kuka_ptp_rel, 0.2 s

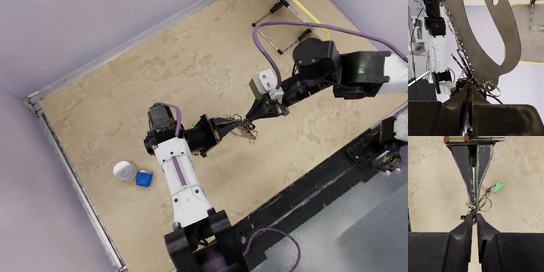R joints 43 86 68 -14 -29 -17, 262 45 210, 19 85 -49, 97 -23 -2, 6. L joints -11 100 68 -57 65 -91, 268 79 191, -18 -89 -42, 98 -20 -2, 2. Camera 159 252 809, 20 -14 -97, -55 -83 0

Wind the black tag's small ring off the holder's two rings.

R: PTP_REL {A1 0.11, A2 0.06, A3 0.22, A4 -0.42, A5 0.22, A6 -0.14}
R: GRIP(5.0)
L: PTP_REL {A1 0.05, A2 -0.01, A3 0.02, A4 -0.16, A5 0.01, A6 0.12}
L: GRIP(0.0)
